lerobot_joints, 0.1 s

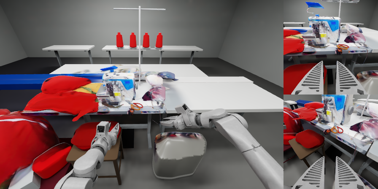R joints -47 -34 -6 -112 10 -50 43, 589 -136 87, 55 56 -61, 71 -70 0, 31. L joints 81 1 5 -134 2 36 2, 539 185 107, 93 -5 -38, -5 -100 0, 39. Base. Camera 48 24 651, 84 -2 -54, -1 -100 1
{"right_j1.pos": -46.5, "right_j2.pos": -33.9, "right_j3.pos": -5.9, "right_j4.pos": -112.3, "right_j5.pos": 10.1, "right_j6.pos": -50.1, "right_j7.pos": 42.9, "right_grip.pos": 26, "left_j1.pos": 80.5, "left_j2.pos": 0.7, "left_j3.pos": 5.2, "left_j4.pos": -134.1, "left_j5.pos": 1.5, "left_j6.pos": 35.6, "left_j7.pos": 1.6, "left_grip.pos": 33, "forward.pos": 0.0, "left.pos": 0.0, "turn_left.pos": 0.0}

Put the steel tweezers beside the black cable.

{"right_j1.pos": -46.5, "right_j2.pos": -33.9, "right_j3.pos": -5.8, "right_j4.pos": -112.3, "right_j5.pos": 10.1, "right_j6.pos": -50.1, "right_j7.pos": 42.9, "right_grip.pos": 26, "left_j1.pos": 80.5, "left_j2.pos": 0.7, "left_j3.pos": 5.1, "left_j4.pos": -134.1, "left_j5.pos": 1.5, "left_j6.pos": 35.6, "left_j7.pos": 1.6, "left_grip.pos": 32, "forward.pos": 9.6, "left.pos": 0.9, "turn_left.pos": 0.1}
